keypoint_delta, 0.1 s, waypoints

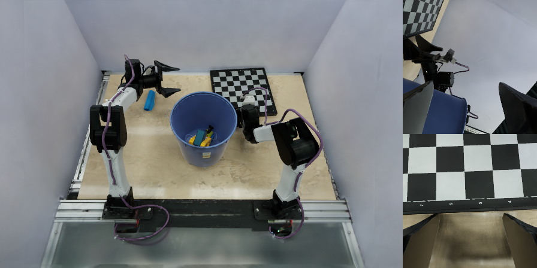R 206 939 603, -3 54 84, 100 -1 5, 86. L -102 745 674, 88 23 41, 0 -88 48, 86. Camera 958, 1 88 48, 100 -1 0

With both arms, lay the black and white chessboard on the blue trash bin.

R496487527502515494511517485 L500500500499500501501500499
